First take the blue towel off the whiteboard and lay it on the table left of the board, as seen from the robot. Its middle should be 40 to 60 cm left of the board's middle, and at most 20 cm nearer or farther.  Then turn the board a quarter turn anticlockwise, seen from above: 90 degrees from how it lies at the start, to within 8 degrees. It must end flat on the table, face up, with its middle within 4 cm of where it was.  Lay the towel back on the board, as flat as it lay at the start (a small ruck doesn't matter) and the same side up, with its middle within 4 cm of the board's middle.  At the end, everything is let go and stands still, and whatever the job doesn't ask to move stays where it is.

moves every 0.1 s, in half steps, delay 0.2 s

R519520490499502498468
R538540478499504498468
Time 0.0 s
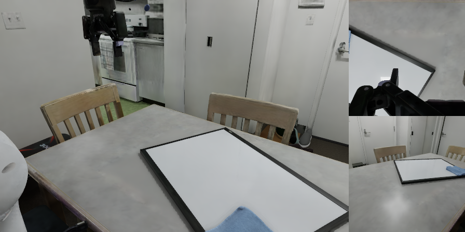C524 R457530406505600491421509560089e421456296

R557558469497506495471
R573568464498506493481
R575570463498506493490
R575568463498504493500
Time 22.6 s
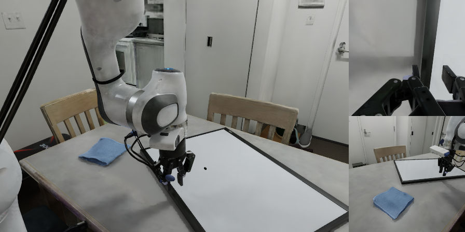C524 R502620387504600500587496549038e456464333

R504492507504504499500
R504494507
R503496505
hold
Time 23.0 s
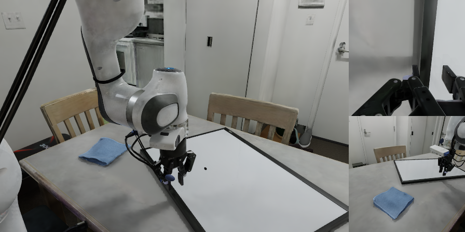C524 R503619387504600501588496547038e456464333

hold
hold
hold
hold
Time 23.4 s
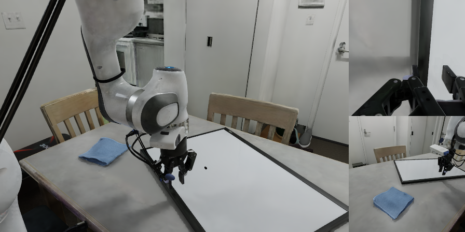C524 R503619388504600502589495546038e456463333

R498518500
R500530500
R500542500
R502548500
R503542503
R503540505
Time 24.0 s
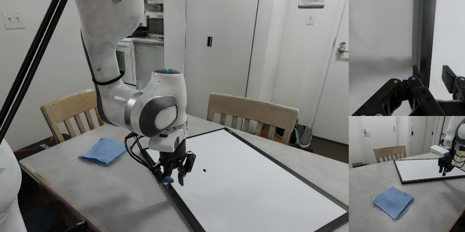C524 R502621387505600503589495546038e457464334

R505536505
R506530508
R508528508
R508526510
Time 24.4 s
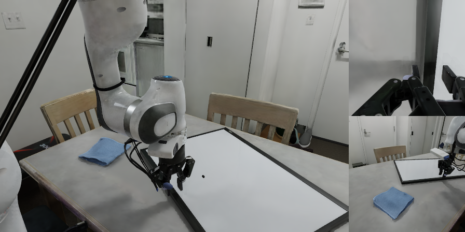C524 R502624386505600503589495546038e458466336

R508526510
R508528510
R508528510
R510530511
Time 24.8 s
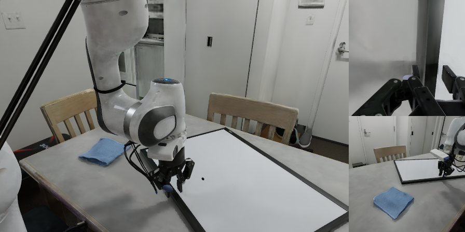C524 R502626386505600503589495546038e459467337

R510526511
R510522511
R508520510
R508518508
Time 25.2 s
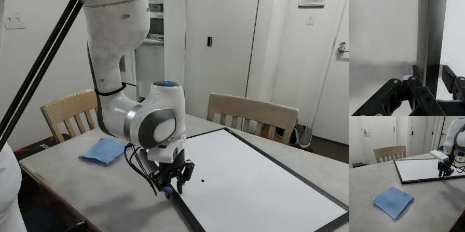C524 R502627386505600503589495546038e460467339

R508516508
R508516508
R507512506
R500500500
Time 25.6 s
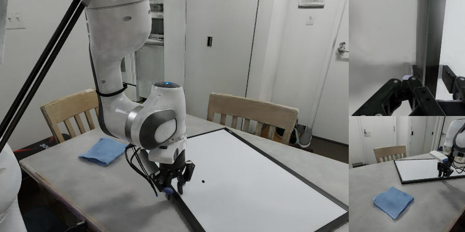C524 R502628387504600503589495546038e461468340

hold
hold
hold
R499500498500498500462
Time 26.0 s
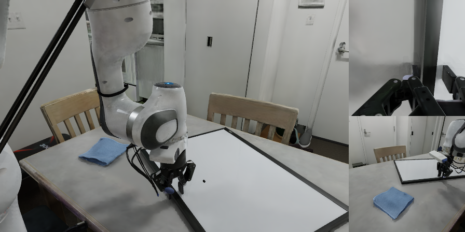C524 R503628387505600503589495546038e461469340

R499502498498498500462
R497502497498498500466
R494504492498498501475
R494504492498498501482
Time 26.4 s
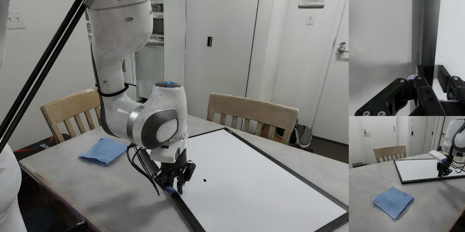C524 R503628388505600503588494546022e461469340

R494504492498498501482
R494488492498498501482
R494474492
R494462492497498503490
R494450492494498507490
R495446495496500507490
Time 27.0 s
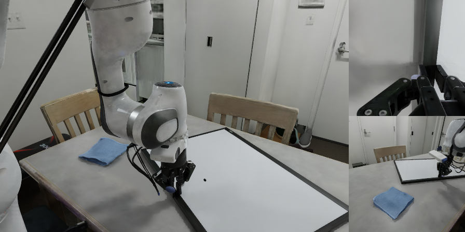C524 R503628388505600503588494547019e461468340

R498446500
R504454493499496504490
R508462485500490502490
R522468468500478500490
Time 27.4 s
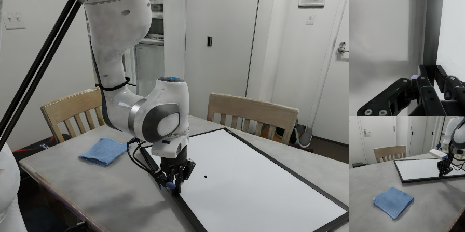C524 R502625387502600500588498547019e460467337

R533470450502466500490
R544470439502456499490
R549468434502452499490
R554466437502450499490
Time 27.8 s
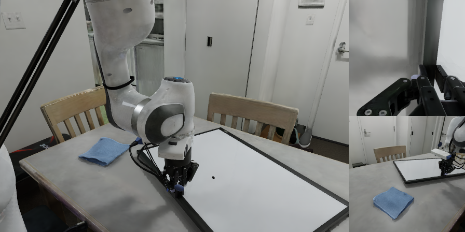C524 R506625383500600500583500556019e461466335

R557466442503450497490
R560466449505448497490
R565466452505448497490
R572466460503448497490
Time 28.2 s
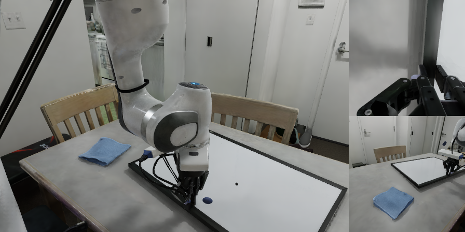C524 R514625372499600500568501573019e465466331

R578468465503448497490
R580470474503448497490
R578474482502452499490
R562478490500464498490
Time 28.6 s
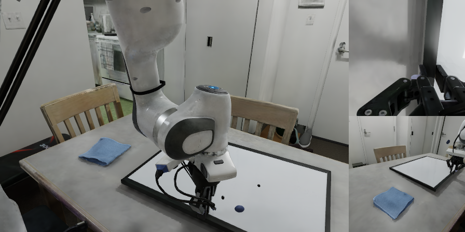C524 R523624364500600501548499588019e468466326

R550484498500472498490
R540490504502478499490
R529500507505484497490
R521506507505488497490
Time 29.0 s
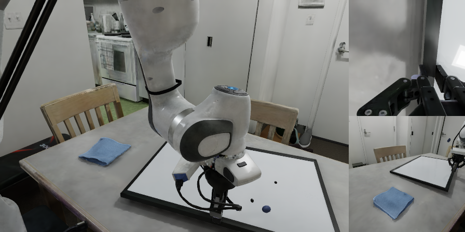C524 R531623361500600502533499595019e471467324

R517504506505494495490
R515506508505496495490
R515504508505496495490
R512504509505496495490
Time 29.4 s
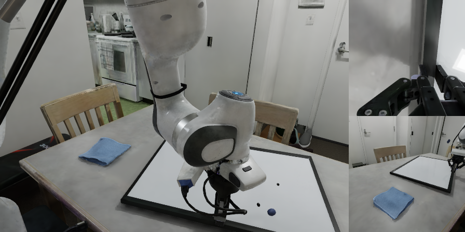C524 R533626361499600503528497596019e474469324

R512504509503496497490
R512506509503496497490
R512504509
R512504509
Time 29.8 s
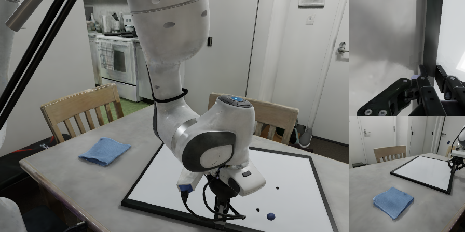C524 R533628361500600504528496596019e476470324

R512504509
R512504509
R513504507
R511504507
R507504504
R505504503
R504504501
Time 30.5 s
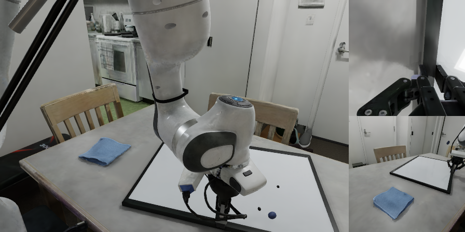C524 R534628361501600505527495596019e477470324

R504504501
R502504500
hold
hold
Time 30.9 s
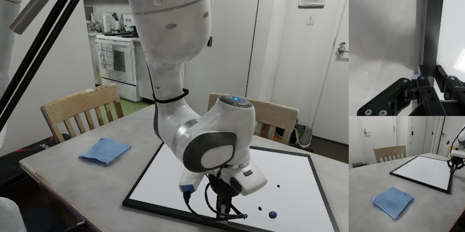C524 R534628362501600505526495596019e477470324

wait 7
R500506500500500500514
R500508500500500500508
R500510500500500500508
R499512498500502500506
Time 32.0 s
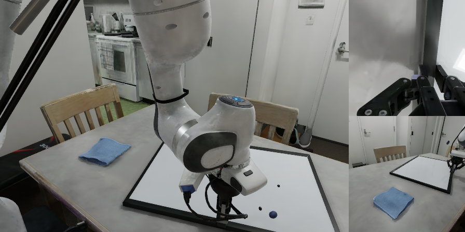C524 R534628362501600505526495596019e477470324

R497510497
R495510497
R495510497
R493510494
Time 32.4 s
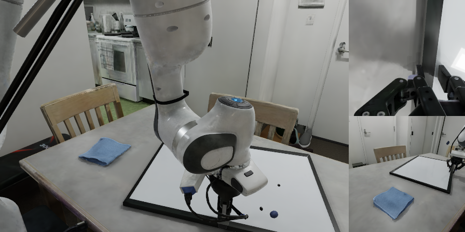C524 R535628362502600506525494597027e477471325

R493510494
R493510494
R493510494
R493510494
R493510494
R493510494
R493510494
R493510494
R493510494
R493508494497504503474
R493504494497502503474
R493504494497502503477
R491504494497502503481
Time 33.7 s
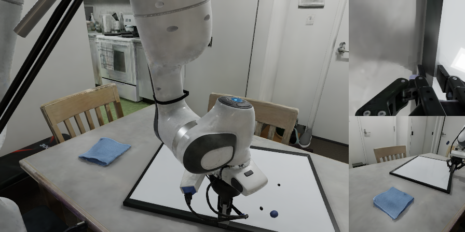C524 R535628362503600506525494597021e477471325

R491504494497502503481
R491504494497502503481
R491488494
R491474494
R491462494495502505490
R491450494490502506490
R491446494491502504490
R491444494491502504490
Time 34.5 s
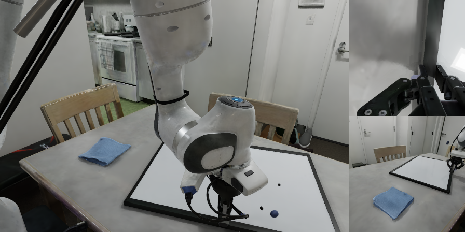C524 R535628362502600506525494597019e477471325

R498446491492498500490
R505450487494494501490
R527452482494482499490
R548454479494470499490
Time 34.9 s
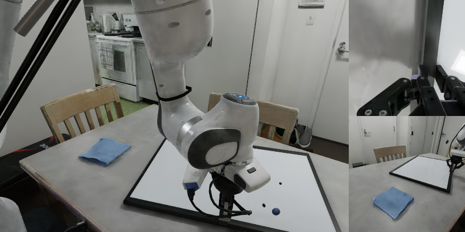C524 R536627363500600504524496597019e477470324

R569456478494460499490
R581460479494456499490
R586466484494454499490
R586470492496454499490
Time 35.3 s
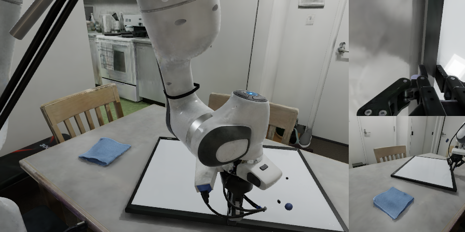C524 R542625361500600504511496599019e478471323

R586472500496452501490
R585474506496452501490
R585472512496452501490
R585472516494452501490
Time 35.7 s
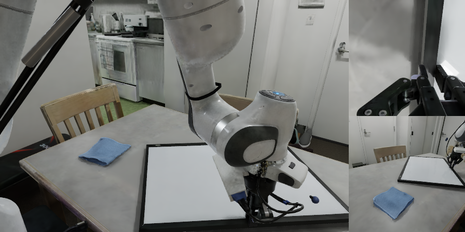C524 R554625360500600504488496599019e484475322

R582470520494452501490
R575470520494456501490
R556468516494466501490
R543470508496476501490
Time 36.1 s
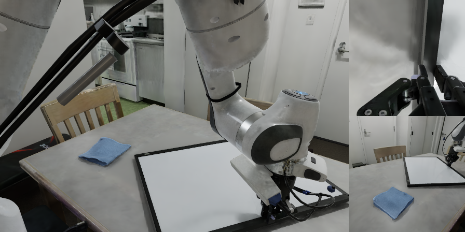C524 R566625363499600504465496594019e490480321

R532472504496480501490
R521480499498486501490
R514484495498492501490
R508482492
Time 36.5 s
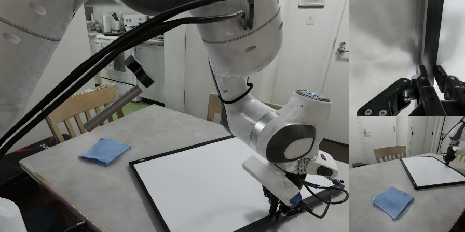C524 R572626366499600505454495589019e494484321

R504482491
R502486492496498501490
R502490492
R502496492
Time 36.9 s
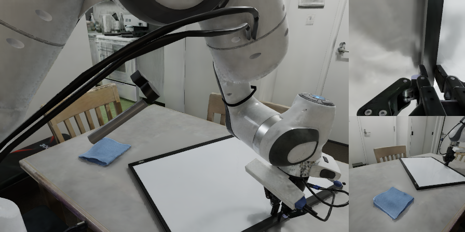C524 R573628367498600506452494588019e495486321

R500502492
R500504492
R500504492
R500504492
R500504492
R500504492
R500504492
R500504492
R500504492
R500504492
R500504492
R500504492
R500504492
R500504492
R500504492
R500496492496498501538
R500486492496498501538
R488446497497492503536
R478404505499490506527
R453392515501488506518
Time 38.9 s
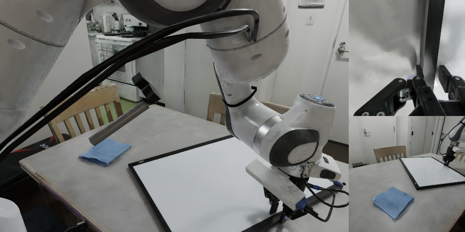C524 R573628367498600506451493587033e495486321

R431390522501488506510
R417404521499488506500
R398432521496490507500
R390452521496490507500
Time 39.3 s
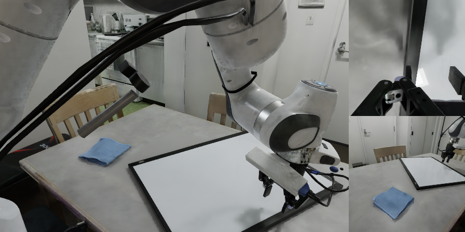C524 R571619372496599510445490583056e493482319

R393464517496492507500
R392468519495492505500
R396468522495492503500
R400468523496492501500
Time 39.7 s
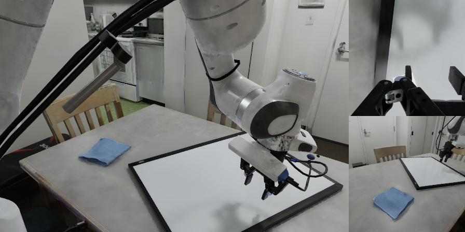C524 R558616379491599511441486579056e488478320

R399468525498492500500
R402470523498494500500
R405470520496494499500
R405472520496494499500
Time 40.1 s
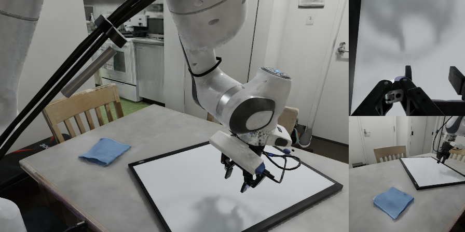C524 R545617387488598512437483575056e485475322

R404472522496492499500
R407472521496494499500
R407472521497494497500
R408472521497494497500
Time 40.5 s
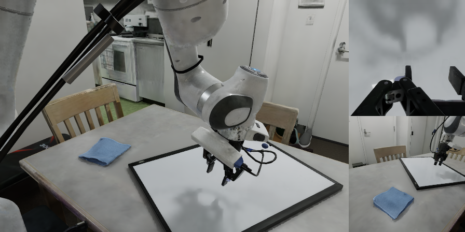C524 R533617394485598513433480572056e481473324

R411474520497494497500
R408474521496494499500
R408476521496494499500
R413476520497496497500
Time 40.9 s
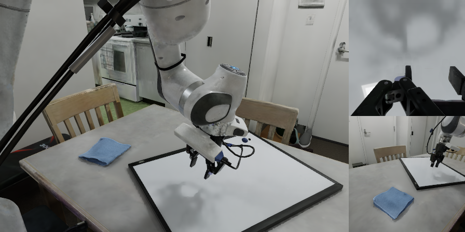C524 R522617400483597514430478568056e479472326

R413478520497496497500
R411478520497496497500
R413478518495496497500
R413478518495496497500
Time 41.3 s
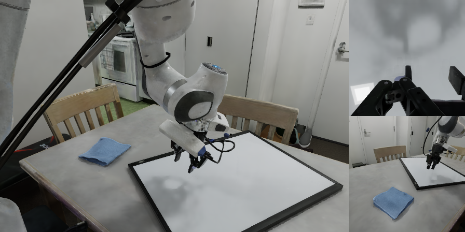C524 R508617409479597516426474562056e476472328

R415480520495498497500
R417480519495498497500
R417482521495498497500
R414484522496498499500
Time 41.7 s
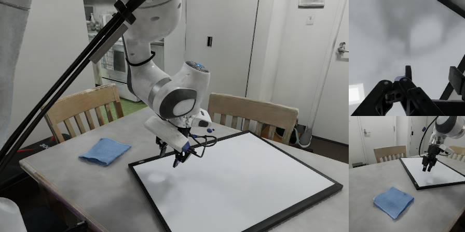C524 R495617416477596516423472557056e474471331

R419486521
R416488523496500499500
R415492527496498499500
R417494527496498499500
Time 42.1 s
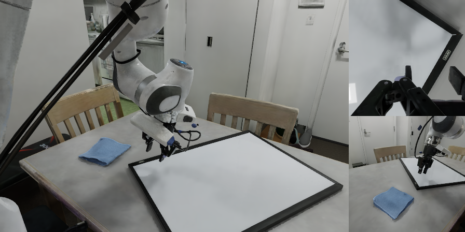C524 R483616422475595516421470553056e472471334

R417496529496498499500
R416498533496498499500
R420498534496498499500
R419496538498498501500
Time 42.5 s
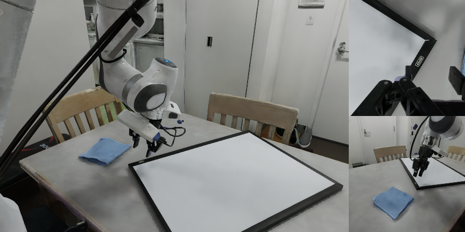C524 R470616428473595516418468548056e470472338

R423496539498498501500
R427496536498498500500
R449498525
R456498518494502499500
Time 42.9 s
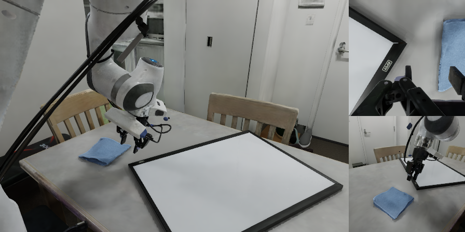C524 R458616435470594517417466544056e469474342

R464496514495502497500
R468496513495502497500
R471496509495502497500
R476496506495502497500
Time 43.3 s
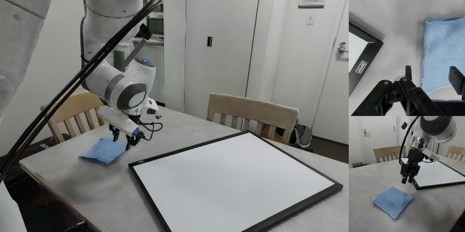C524 R450616439468593517416464541056e468475346

R481496504495502495500
R483496502495502495500
R483496502493504494500
R483496502493504494500
